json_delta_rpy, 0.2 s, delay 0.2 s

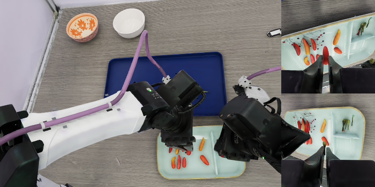R 179 -44 81, 41 38 -83, 2 -91 -41, 4. L 188 32 47, 11 -27 -96, -2 -96 27, 10. Camera 0 0 704, 44 22 -87, 10 -97 -20

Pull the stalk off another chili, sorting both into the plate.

{"right": {"position": {"x": -0.6, "y": 0.1, "z": -7.7}, "rotation": {"roll": -0.2, "pitch": 0.0, "yaw": 0.1}, "grip": 0.00}, "left": {"position": {"x": 0.2, "y": 0.1, "z": -0.7}, "rotation": {"roll": -0.2, "pitch": -0.1, "yaw": 0.0}, "grip": 0.09}}
